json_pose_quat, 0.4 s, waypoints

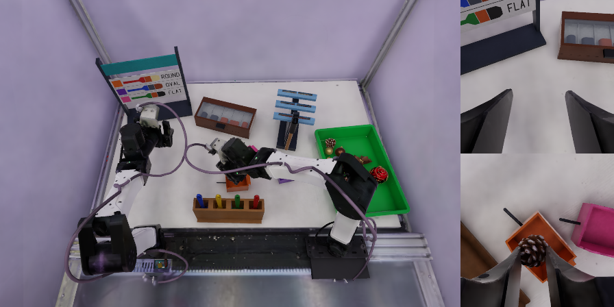R 245 46 87, 34 46 -82, 81 -59 1, 26. L 379 291 195, 93 -19 -30, -21 -98 0, 64. Camera -157 29 973, 48 2 -88, 0 -100 -3
{"right": {"position": [0.245, 0.046, 0.087], "rotation": [0.133, -0.848, -0.435, -0.271], "gripper": 0.026}, "left": {"position": [0.379, 0.291, 0.195], "rotation": [0.060, 0.802, -0.084, 0.588], "gripper": 0.064}}

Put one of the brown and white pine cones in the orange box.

{"right": {"position": [0.244, 0.044, 0.068], "rotation": [0.132, -0.850, -0.434, -0.269], "gripper": 0.000}}
